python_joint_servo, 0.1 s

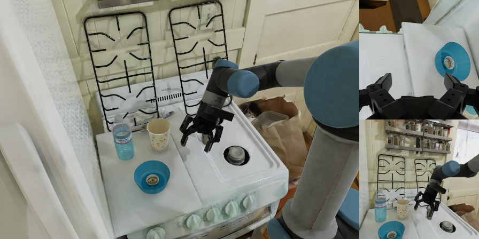R joints -192 -83 117 -100 -60 180, 425 175 135, -25 56 -79, 38 81 46, 85. Camera -51 533 815, 62 -39 -68, -53 -85 0
arm.servo_j([-3.346, -1.444, 2.039, -1.737, -1.047, 3.137])
arm.gripper.move(0.085)

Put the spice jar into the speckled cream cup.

arm.servo_j([-3.329, -1.418, 1.999, -1.896, -1.260, 3.161])
